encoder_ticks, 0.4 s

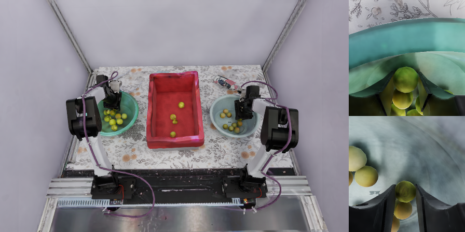R joints -7 104 59 -22 -4 -7, 364 -346 25, 41 1 -91, 1 -100 -1, 32. L joints 8 120 82 -30 8 18, 441 359 21, 39 -9 -92, -20 -98 1, 34. Camera -167 17 956, 50 0 -86, -1 -100 -1
1963,3235,2723,1799,2006,1964,32,2142,3415,2981,1707,2139,2255,34

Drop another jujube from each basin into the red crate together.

1986,3200,2755,1732,2015,1988,18,2136,3372,2983,1664,2138,2249,22
